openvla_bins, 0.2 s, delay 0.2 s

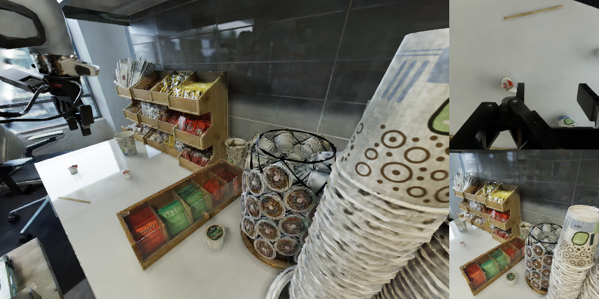R -465 -62 528, -13 86 50, -90 -31 29, 60. Camera 414, -2 -88 -47

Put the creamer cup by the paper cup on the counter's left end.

136 144 143 128 109 112 173
